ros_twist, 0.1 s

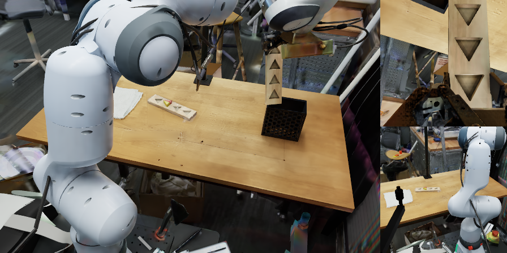R 635 -303 333, 50 26 -82, -46 89 0, 52. Camera -300 -320 805, 71 23 -66, 30 -95 1

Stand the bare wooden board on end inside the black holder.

twist: {linear: {x: 0.064, y: -0.102, z: 0.044}, angular: {x: 0.09, y: -0.31, z: -0.64}}
gripper: {position: 0.012}
